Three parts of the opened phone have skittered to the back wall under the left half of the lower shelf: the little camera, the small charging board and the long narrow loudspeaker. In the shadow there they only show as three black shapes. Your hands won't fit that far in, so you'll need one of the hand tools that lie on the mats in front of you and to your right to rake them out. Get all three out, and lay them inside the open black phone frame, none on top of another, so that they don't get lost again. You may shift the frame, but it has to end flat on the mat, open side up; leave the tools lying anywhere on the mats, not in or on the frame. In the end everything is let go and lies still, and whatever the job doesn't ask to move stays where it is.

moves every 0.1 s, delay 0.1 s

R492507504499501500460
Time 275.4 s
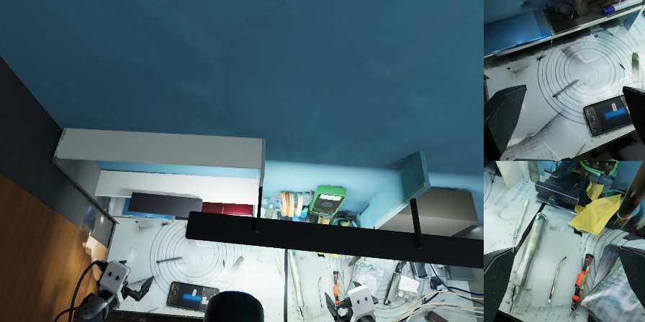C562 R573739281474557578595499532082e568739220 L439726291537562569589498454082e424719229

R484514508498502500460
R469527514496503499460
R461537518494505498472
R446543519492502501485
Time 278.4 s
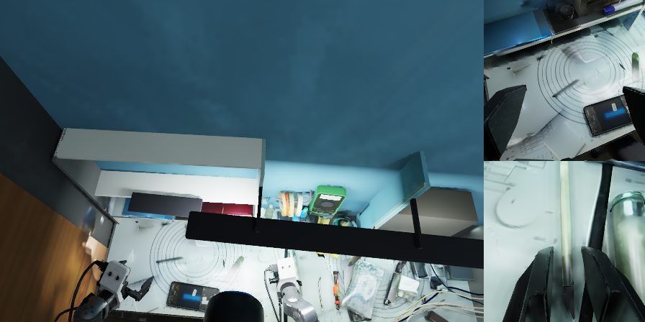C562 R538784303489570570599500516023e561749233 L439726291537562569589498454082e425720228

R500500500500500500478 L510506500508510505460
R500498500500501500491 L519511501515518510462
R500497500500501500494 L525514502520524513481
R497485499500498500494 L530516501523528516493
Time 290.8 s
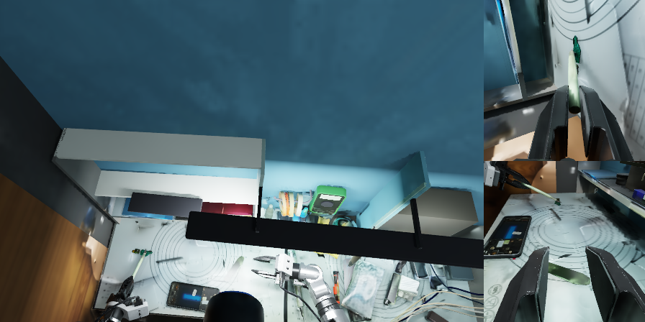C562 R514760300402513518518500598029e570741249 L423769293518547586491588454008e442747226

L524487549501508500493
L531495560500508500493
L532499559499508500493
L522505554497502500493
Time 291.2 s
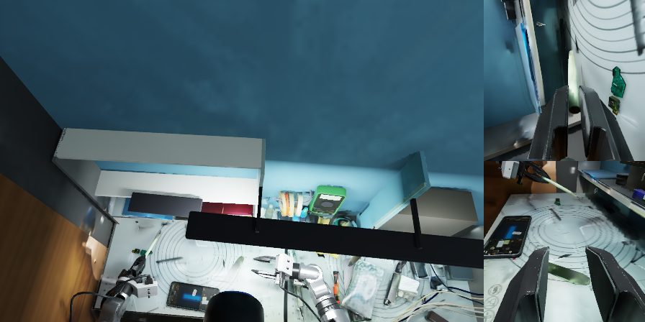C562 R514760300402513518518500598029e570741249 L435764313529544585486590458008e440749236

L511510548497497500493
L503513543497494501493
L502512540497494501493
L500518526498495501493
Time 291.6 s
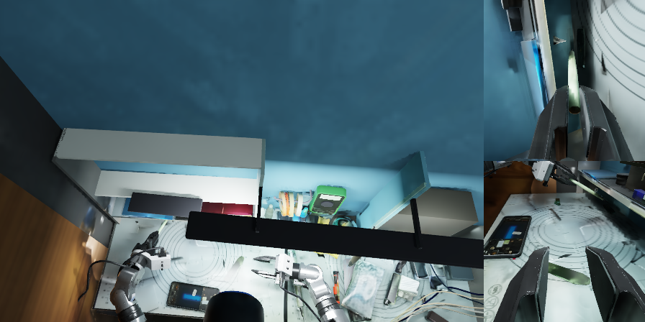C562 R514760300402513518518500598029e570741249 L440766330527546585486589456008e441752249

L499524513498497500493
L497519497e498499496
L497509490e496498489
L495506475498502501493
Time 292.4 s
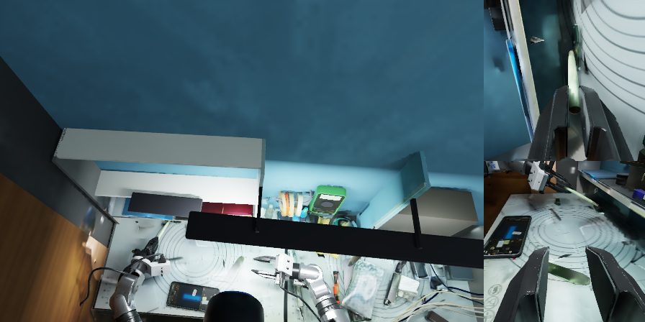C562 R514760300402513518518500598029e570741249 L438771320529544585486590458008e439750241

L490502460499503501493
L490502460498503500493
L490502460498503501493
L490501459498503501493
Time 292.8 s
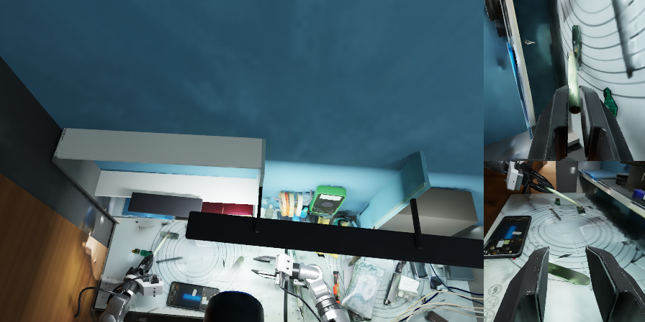C562 R514760300402513518518500598029e570741249 L436771306534544583484590459008e438746231

L489502458
L491493475
L493483493
L495484501
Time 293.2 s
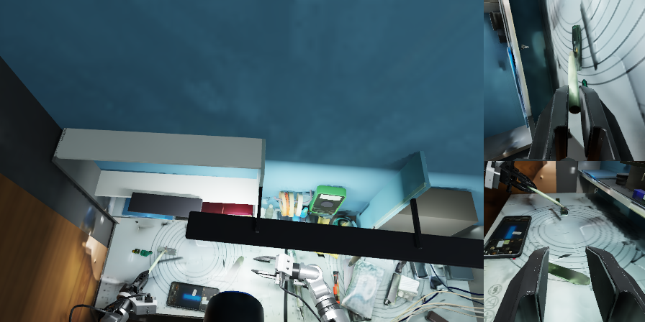C562 R514760300402513518518500598029e570741249 L434769297536548580481588456008e437743225

L495488502
L494495500
L494497499
L494498499
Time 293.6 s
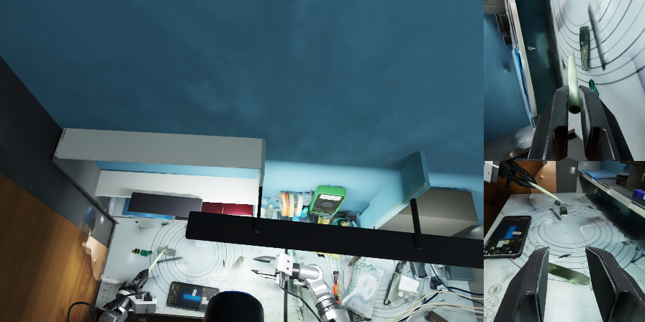C562 R514760300402513518518500598029e570741249 L435767297537547580482588457008e436742224

L493498499
L495498499
L496500499
L498500500
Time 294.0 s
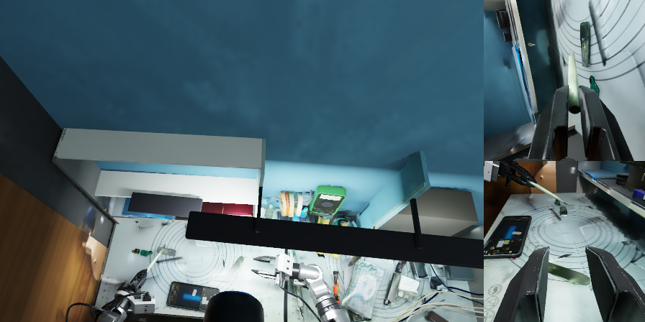C562 R514760300402513518518500598029e570741249 L433766297535547581482588457008e436741224

hold
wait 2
L506500502496500495493
L512501503491499490493
L527500507483498479493
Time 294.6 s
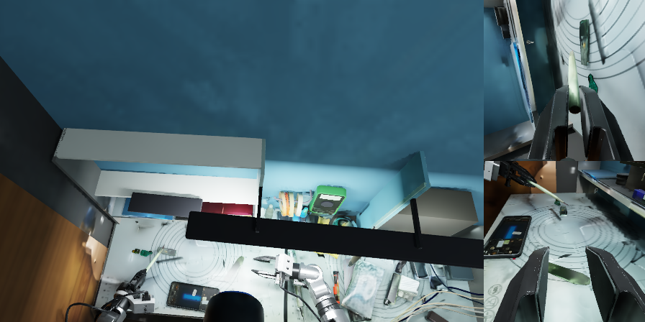C562 R514760300402513518518500598029e570741249 L434767298535549580487587452008e436741224

L536500510477496472493
L542500511473495467493
L543502510471494466493
L543502509471495465493
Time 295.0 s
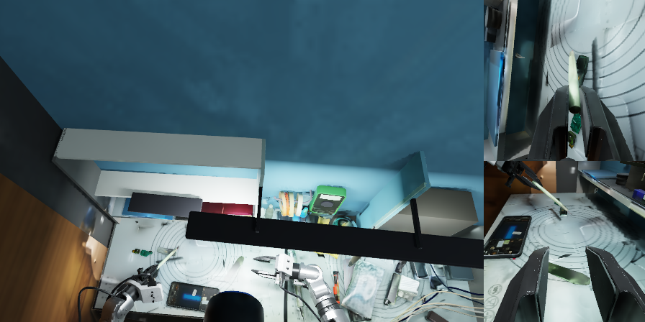C562 R514760300402513518518500598029e570741249 L446767301548557566518568429008e433739227

L543502508470495466493
L542503507470495466493
L542503507470496467493
L537507506473497471493
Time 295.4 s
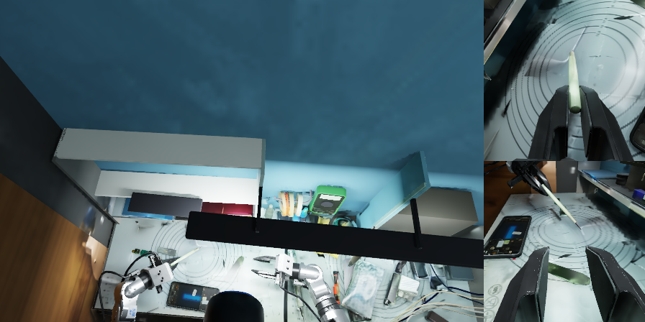C562 R514760300402513518518500598029e570741249 L460767305567553551544527414008e431741234

L532510504476498476493
L517521500485498486493
L507528497492500493493
L499532496
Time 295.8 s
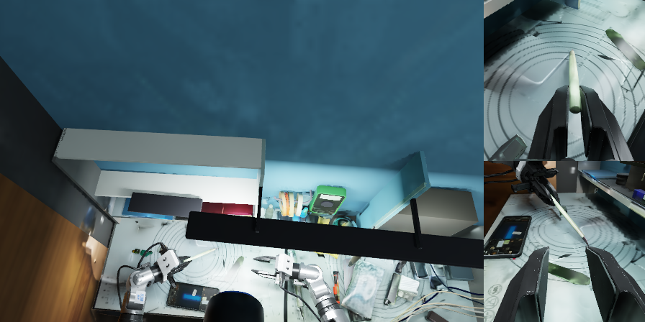C562 R514760300402513518518500598029e570741249 L467771306577546544550499414008e433744240

L495536494498502502493
L494532493498501503493
L496524495499502503493
L499515497499502503493
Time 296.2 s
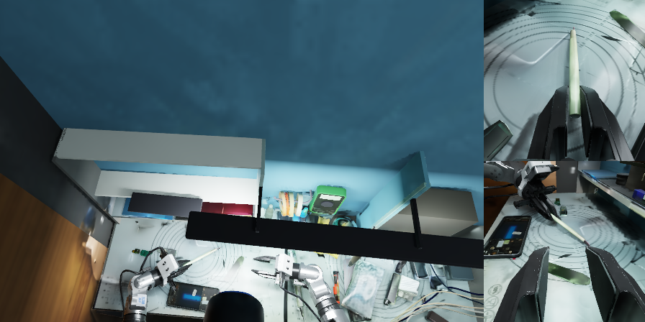C562 R514760300402513518518500598029e570741249 L465780305577546544550498414008e436747240

L501509498499502502493
L501506497
L502504498
L502504498
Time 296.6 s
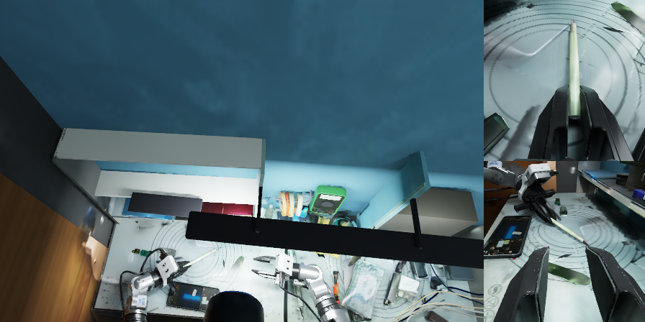C562 R514760300402513518518500598029e570741249 L465782305577546544550499413008e436748241

L502504498
L502503498
L501502498
hold
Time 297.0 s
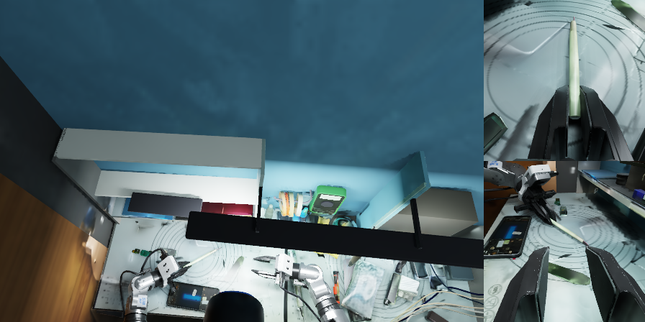C562 R514760300402513518518500598029e570741249 L465782305577547543550499413008e436748241

hold
hold
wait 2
L500500501500500500535
L500500501500500500535
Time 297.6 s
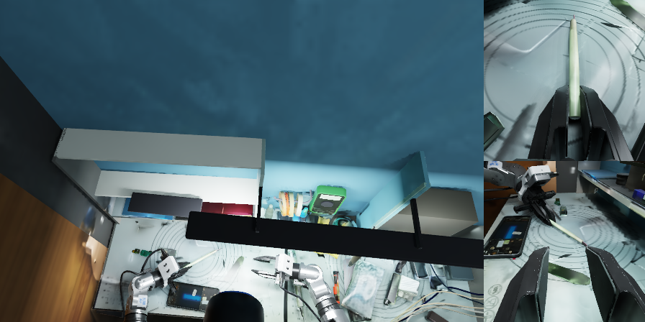C562 R514760300402513518518500598029e570741249 L465783304577549541548498412016e436748241

L500498502501499500526
L499498502501499500507
L499498502
hold
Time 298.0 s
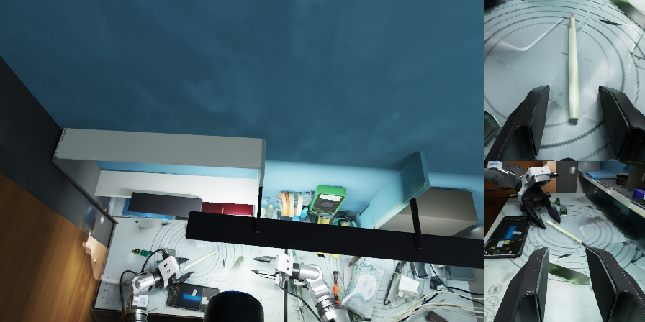C562 R514760300402513518518500598029e570741249 L465783304577549541548498413042e436748241

hold
L500494501
L500490501
L492479503500500500500
L484470505500501501500
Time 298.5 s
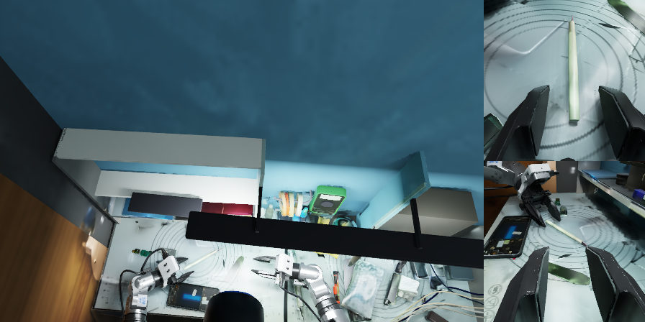C562 R514760300402513518518500598029e570741249 L465780304577549542548499412042e434746242

L471476507498507511500
L462486508496514520500
L455496510494518529500
L453505508492521534500
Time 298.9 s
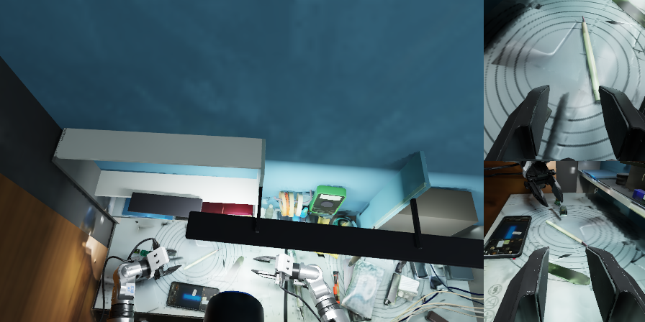C562 R514760300402513518518500598029e570741249 L453772309570565530534506406042e429738249

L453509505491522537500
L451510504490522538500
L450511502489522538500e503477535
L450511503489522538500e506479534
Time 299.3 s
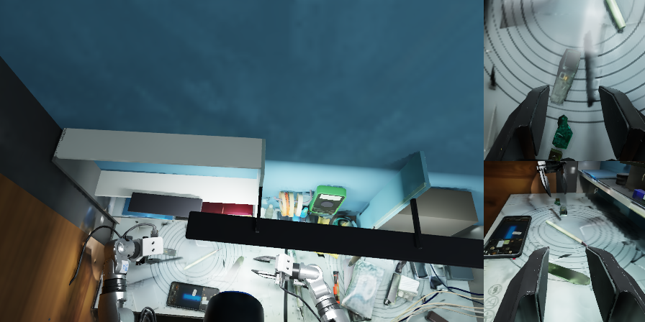C562 R514760300402513518518500598029e570741249 L438773313540591509502508400042e428730263

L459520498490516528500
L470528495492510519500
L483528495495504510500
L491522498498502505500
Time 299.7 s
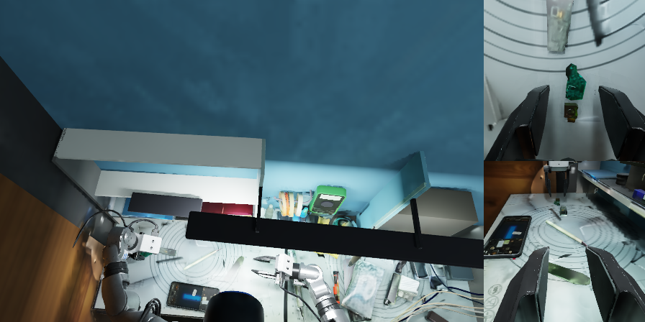C562 R514760300402513518518500598029e570741249 L427780313515599497485499401042e431728271

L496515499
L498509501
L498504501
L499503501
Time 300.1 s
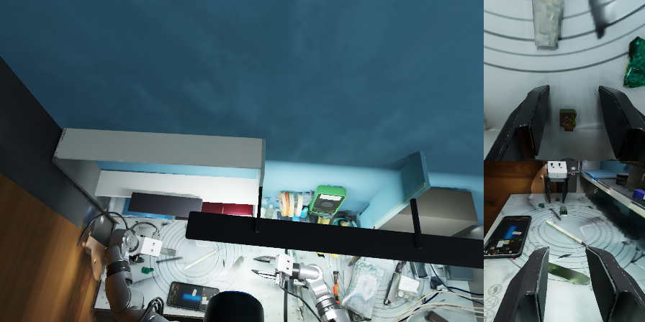C562 R514760300402513518518500598029e570741249 L426784313514599497485499401042e432729272

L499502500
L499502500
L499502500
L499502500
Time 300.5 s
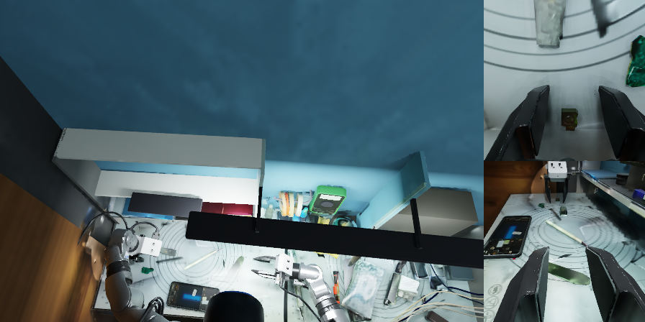C562 R514760300402513518518500598029e570741249 L426784314514599497485499401042e432729272

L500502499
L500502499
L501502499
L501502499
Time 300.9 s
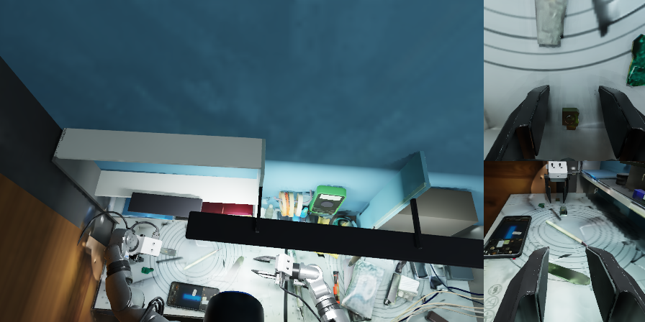C562 R514760300402513518518500598029e570741249 L426784314514599497484499401042e433729273

L501502499
L500495499
L500489499
L503483486499501497500
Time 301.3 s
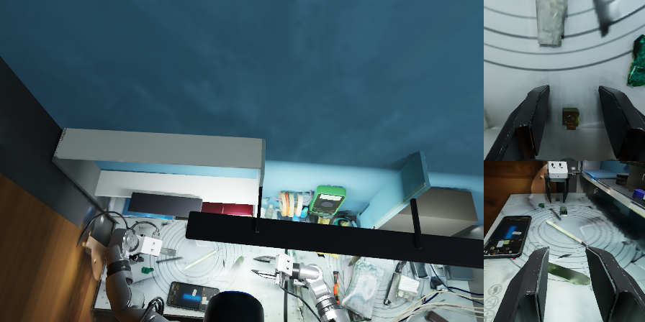C562 R514760300402513518518500598029e570741249 L426783313512599495484497401042e431728270

L507478475501501493500
L513485469502502490500
L518494473504503489500
L514502488505501492500e493489485
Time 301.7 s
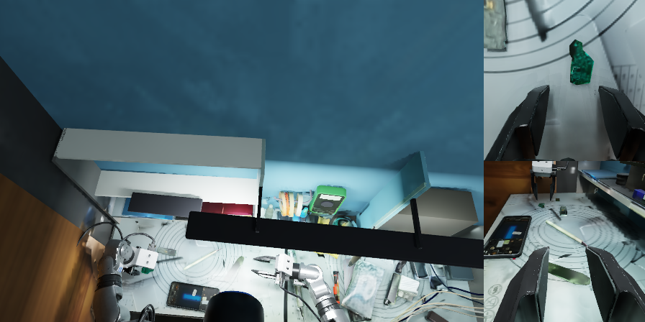C562 R514760300402513518518500598029e570741249 L427782299519598490483493402042e426726261

L508505502505500495500e499496498
L504506506503500498500
L500506503
L498502502
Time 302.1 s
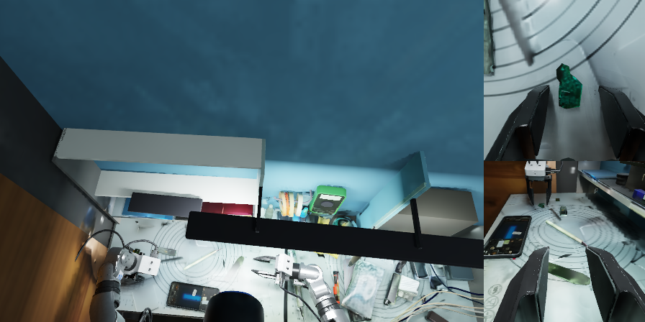C562 R514760300402513518518500598029e570741249 L430784299523597494482498402042e425725259

L498501502
hold
hold
hold
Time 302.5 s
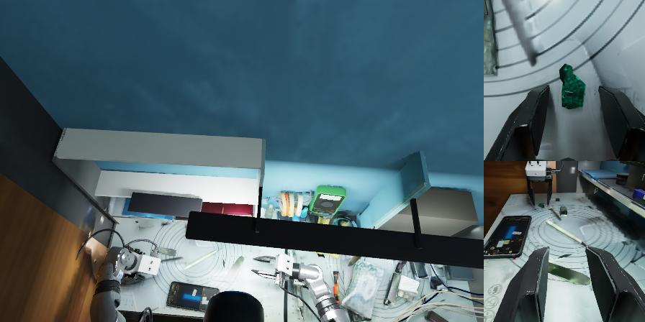C562 R514760300402513518518500598029e570741249 L430784300523597494481499402042e425725259

hold
L499500500500499500460
L499500500500499500460
L498500499499499500473
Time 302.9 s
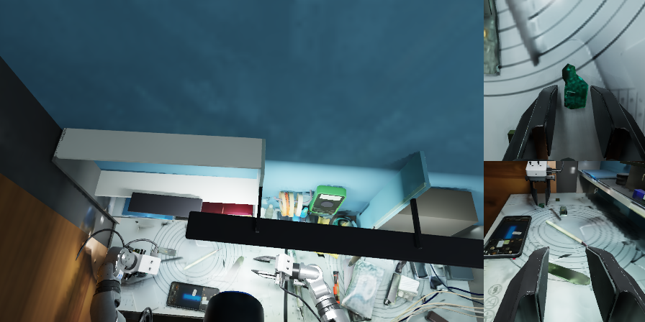C562 R514760300402513518518500598029e570741249 L430784300524597496482500402020e425725259

L498500499499499500481
L500493498499500500481
L502487498500500500481
L517478493
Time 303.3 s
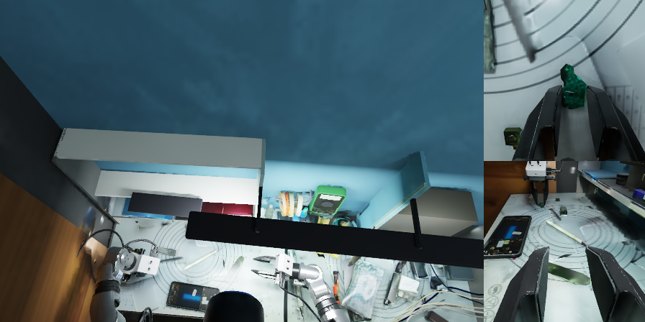C562 R514760300402513518518500598029e570741249 L428783298522597492483496402020e424722258

L532470491503500499490
L554477483503499498490
L570487480504499496490
L575496477504498496490
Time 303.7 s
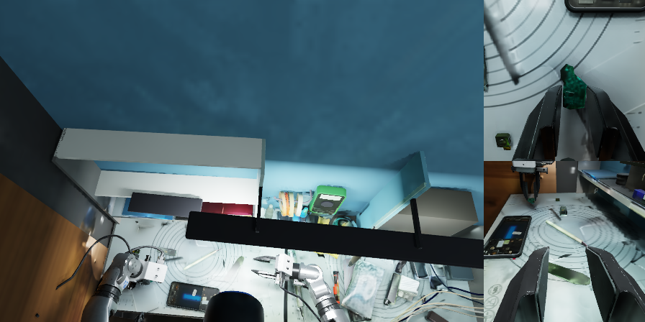C562 R514760300402513518518500598029e570741249 L441777290520598492484495401020e423713254

L571500476504498497490
L550509481502498498490
L528518484
L508518489499501503490
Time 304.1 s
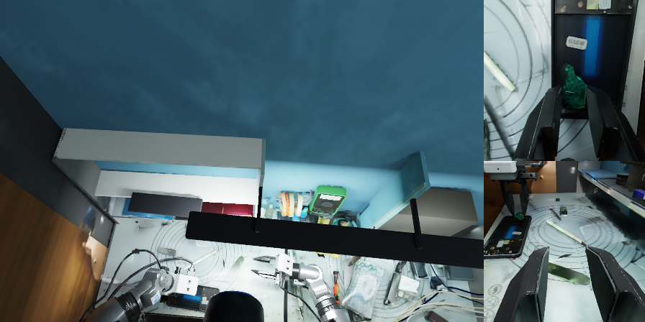C562 R514760300402513518518500598029e570741249 L462779283525597496487500401020e423715254

L502513494500501503490
L500506498
L501502500
hold
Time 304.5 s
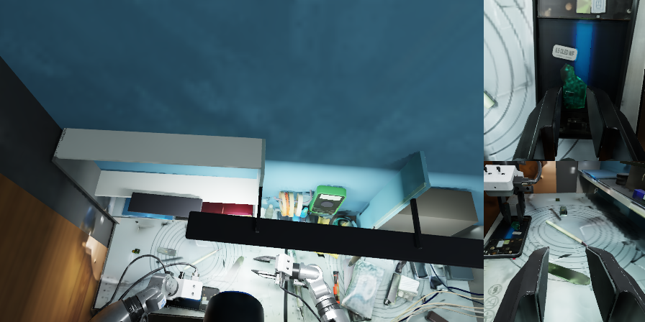C562 R514760300402513518518500598029e570741249 L462783282523597495487498401020e423720254

L502499501
hold
hold
hold
hold
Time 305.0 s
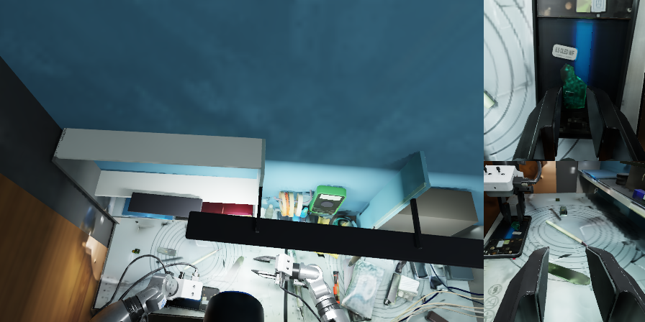C562 R514760300402513518518500598029e570741249 L462783282523597495486499401020e423720254

hold
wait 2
L505500499
L509500498
L506500498
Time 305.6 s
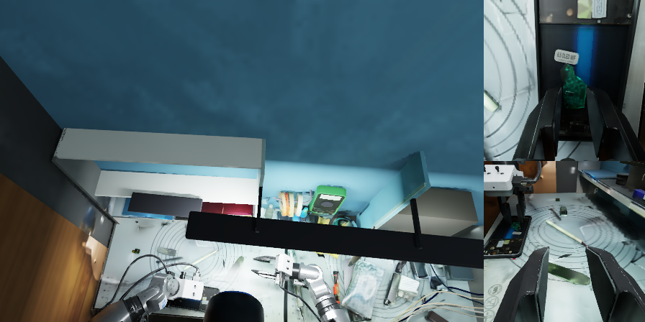C562 R514760300402513518518500598029e570741249 L464782282524597497486500401020e423721255

L501501498
hold
hold
hold
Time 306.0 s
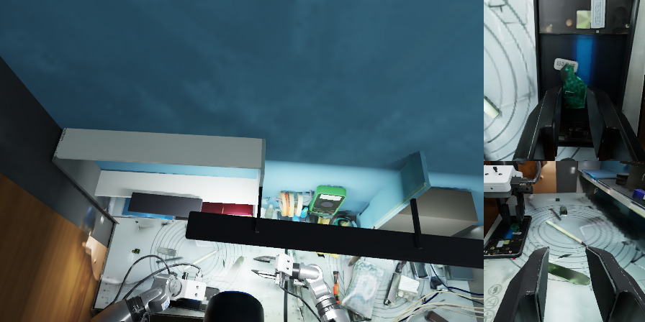C562 R514760300402513518518500598029e570741249 L464782282523597496486500401020e423723255

L500500500499500500517
L500500500499500500517
L499501500500500500513
hold
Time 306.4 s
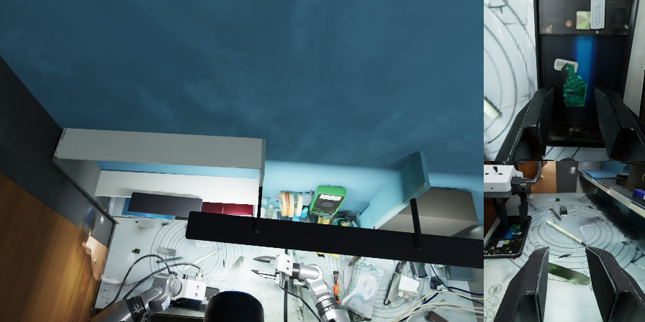C562 R514760300402513518518500598029e570741249 L464782281523597495485499401035e423723255

hold
hold
hold
L500496500
L500493500
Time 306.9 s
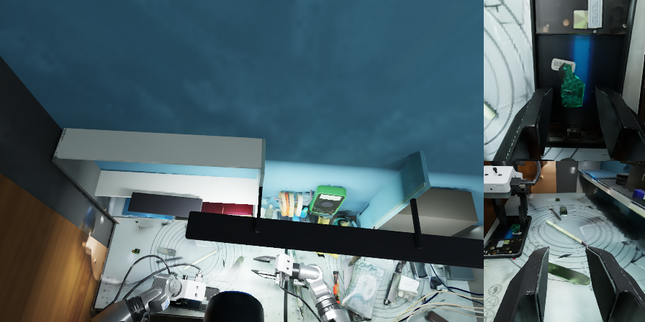C562 R514760300402513518518500598029e570741249 L464782281523597496485499401035e423721255

L494482504
L487473508
L471477521500501502500
L460484534501501504500
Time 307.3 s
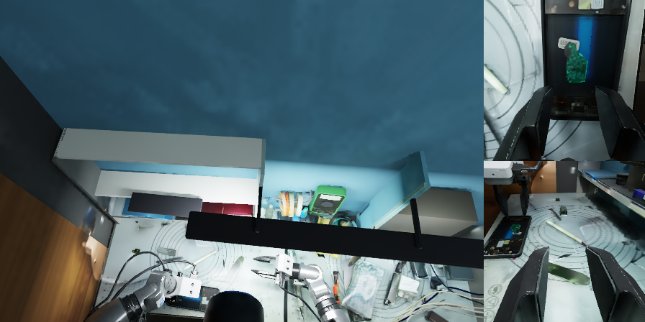C562 R514760300402513518518500598029e570741249 L458776284519598495484498401035e423716255

L449493542502502507500
L441497544502502510500
L435503541501502513500
L433505537500502515500
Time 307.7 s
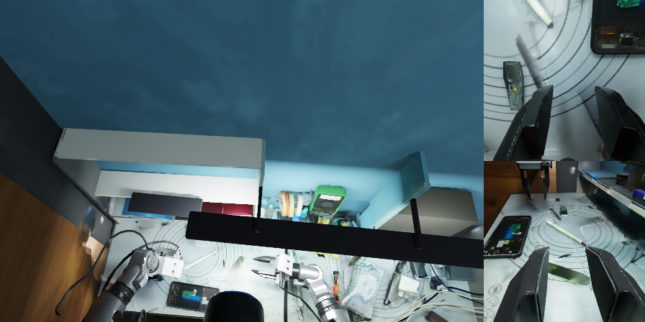C562 R514760300402513518518500598029e570741249 L441773301511599500482502402035e424716259

L433506534499502515500
L434507532499502514500
L451516520498501510500
L466524507496500507500
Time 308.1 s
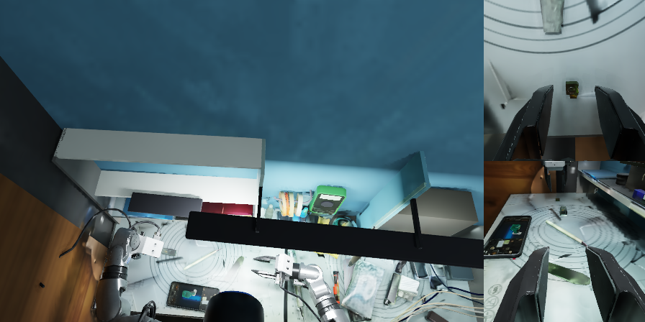C562 R514760300402513518518500598029e570741249 L421776316496600502479501402035e428724268

L482525499497500504500
L491520498
L496513498
L500508500
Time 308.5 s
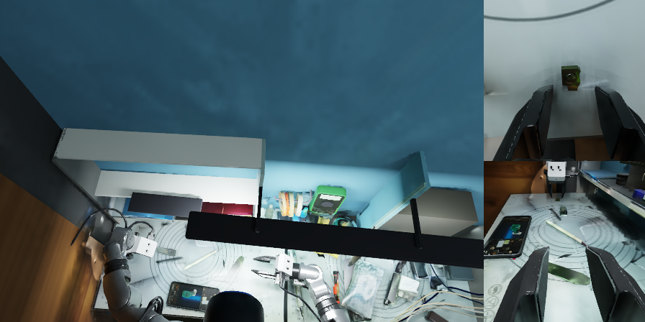C562 R514760300402513518518500598029e570741249 L416784315493600500479498402035e432726273

L500504500
L501502501
L502502501
L503502500
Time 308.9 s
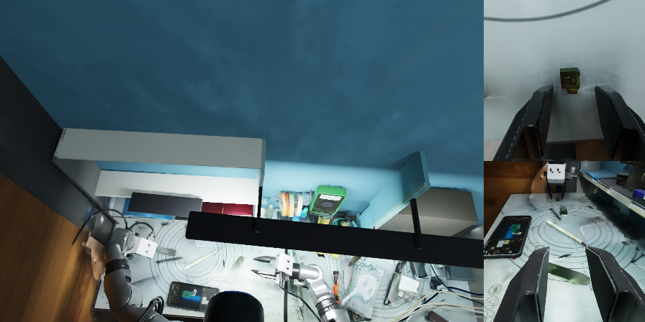C562 R514760300402513518518500598029e570741249 L416784315493600500478499402035e432727273

L503502500
L502502500
L502502500
L502502500
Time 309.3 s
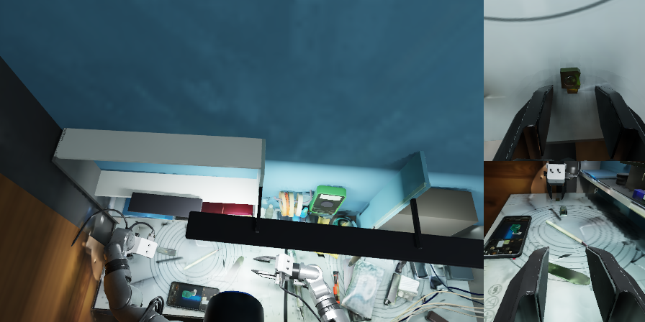C562 R514760300402513518518500598029e570741249 L416784315492600500478499402035e432727273

L502502500
L502502500499500499465
L503502500499500499465
L502502499499500500479
L502502499499500500488
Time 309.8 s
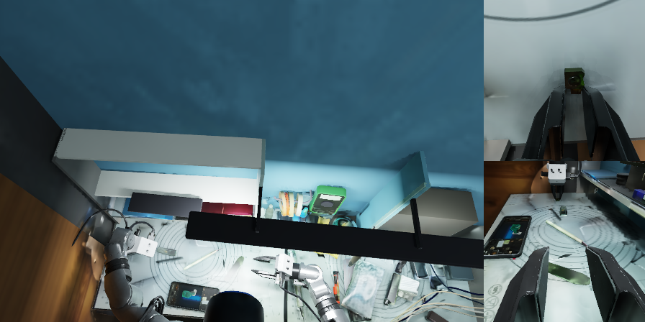C562 R514760300402513518518500598029e570741249 L417784316493600501479500402013e432727274

L501502498499500500488
L500502498499500500488
L500502498
L500502498
L500495497
L500488497
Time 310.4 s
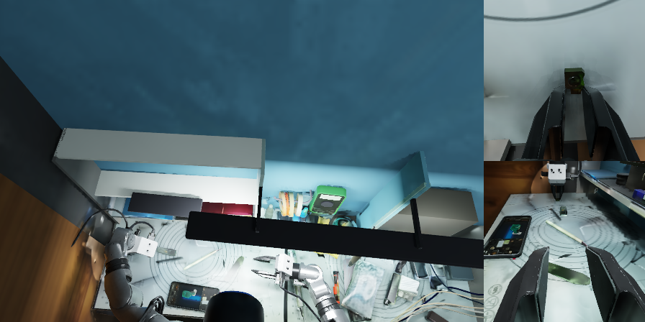C562 R514760300402513518518500598029e570741249 L416784315492600500478498402013e431726272

L512479489
L524470484502499498490
L544475473504498497490
L561484469506498496490
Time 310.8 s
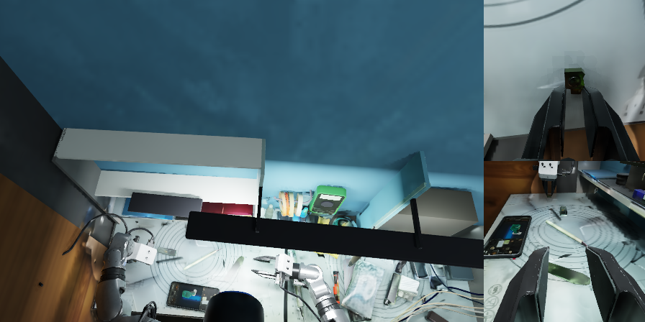C562 R514760300402513518518500598029e570741249 L420778305489599495480493402013e426722263

L568490463506497496490
L568491463506497496490
L562495462505496497490
L557499461504496498490
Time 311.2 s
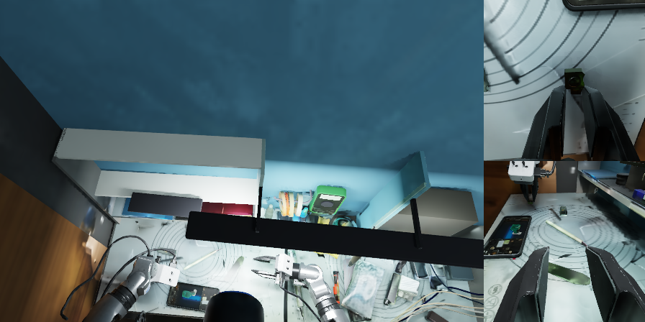C562 R514760300402513518518500598029e570741249 L442777288493600497482496402013e423716256

L539509470503497500490
L523516479502498501490
L507516488
L502511494
